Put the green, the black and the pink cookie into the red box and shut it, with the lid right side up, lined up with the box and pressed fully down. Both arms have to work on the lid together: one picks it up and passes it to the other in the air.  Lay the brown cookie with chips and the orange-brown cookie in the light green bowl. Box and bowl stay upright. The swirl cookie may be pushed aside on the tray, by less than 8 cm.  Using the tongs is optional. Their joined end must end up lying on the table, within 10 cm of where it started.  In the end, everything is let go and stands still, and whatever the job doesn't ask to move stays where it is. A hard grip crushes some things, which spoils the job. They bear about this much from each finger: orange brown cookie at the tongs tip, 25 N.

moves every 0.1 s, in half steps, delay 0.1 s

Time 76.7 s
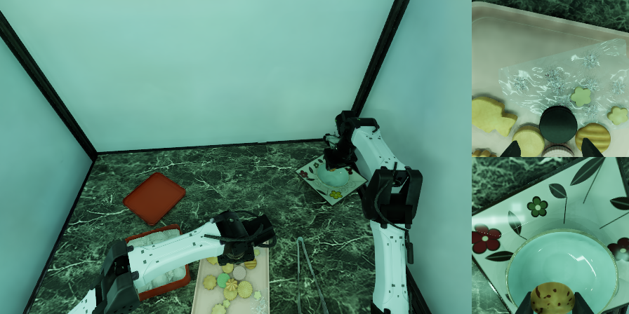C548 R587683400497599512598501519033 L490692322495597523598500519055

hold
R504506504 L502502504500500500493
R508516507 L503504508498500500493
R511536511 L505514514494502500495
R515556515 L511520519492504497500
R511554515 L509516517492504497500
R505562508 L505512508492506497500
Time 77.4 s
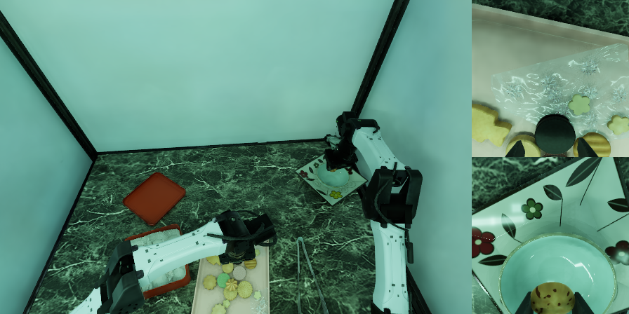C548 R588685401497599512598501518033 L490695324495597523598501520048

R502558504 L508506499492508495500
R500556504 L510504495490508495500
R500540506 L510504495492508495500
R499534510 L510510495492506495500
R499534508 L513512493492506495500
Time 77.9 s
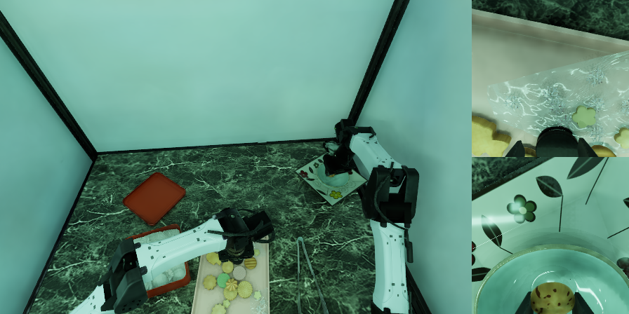C548 R589693401497599511598501518033 L490697325495598520598502519048

R500534504 L510512495494506496500
R500532500 L511516493494506498500
R500526498 L509518493494506498500
R500522498 L509518493494504498500
R500522496 L509520491496504496500
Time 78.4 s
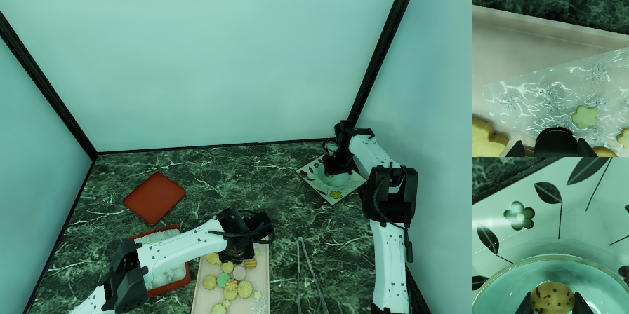C548 R589694402497599513598501518033 L490698324495598519598502518048

R498520496 L509520491496504496500
R500516496 L509520493496504496500
R500508500 L514504497496504494500
R500504502 L512506497496504494500
L512506497496504494500
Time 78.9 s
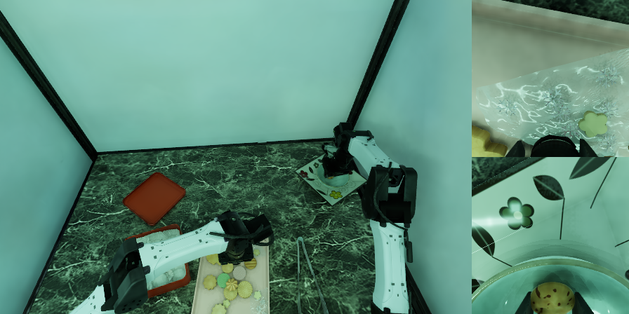C548 R589697401497599512598501518033 L489701324494598518598503518047

L512506497496504494500
L514506497496504494500
L514506497496504494500
L512506497498504494500
L510506497
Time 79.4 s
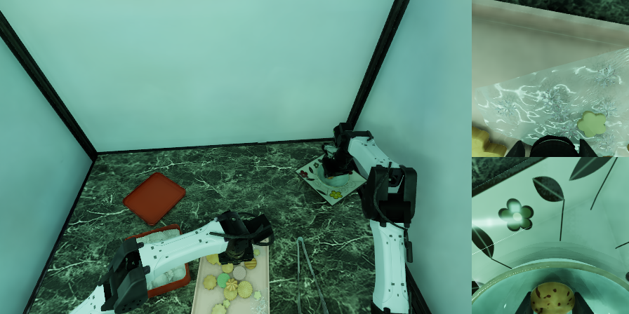C548 R589697401497599512598501518033 L490701324495598518599502517047

L506506496
L504504498
L502504498
L498504498
L496504498
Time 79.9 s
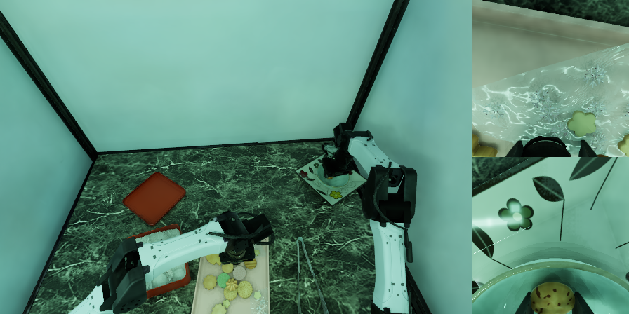C548 R589697401497599512598501518033 L491701324498598518599499516047

L494504500
L494504500
L496504500
L496504498
L496502498
L496502498
R500500500500500500514 L494500496
R500500500500500500511 L492496493
R500500500500500500507 L492498493
L493500491
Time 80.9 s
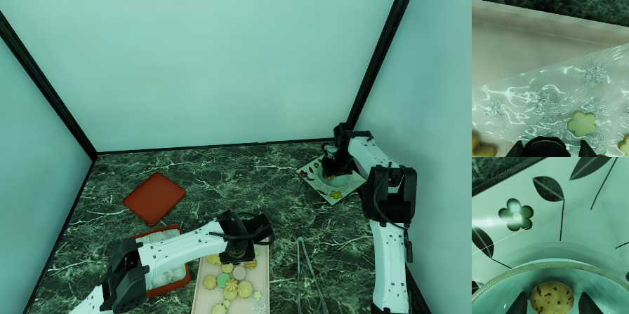C548 R589697401497599512598501518044 L491701324498598518599499516047

L491502491
L491504491
L491504491498498504460
L491504491498498504460
L495502492498498504463
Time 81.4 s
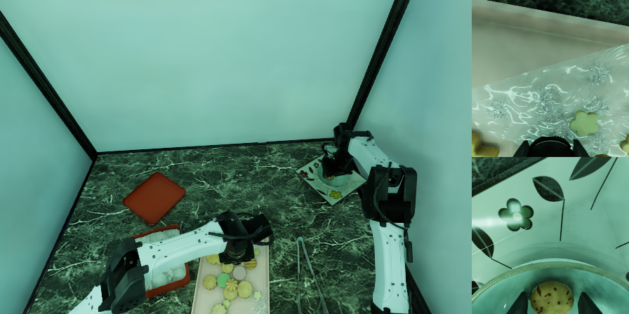C548 R589697401497599512598501518044 L491701324498598518599499516037

L495502492498498502463
L496502494498498502463
L496502494
L496502494
L496502494
L496502494
L496502494
L496502494
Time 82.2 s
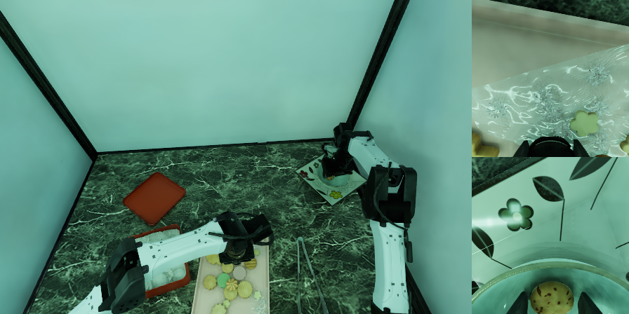C548 R589697401497599512598501518044 L491701324498598518599499516037

L496502494
L496502494
L496502494
L496502494
L496502494
L496502496
L496502494
R500488500 L500484496502502500490
R500474500 L504466496504502498490
R498430502506500500500 L506422498511500493490
R497386508512502501500 L510376499517500487490
R491346507520502500508 L504334500523500482490
R493358508520502500508 L511338509526502478490
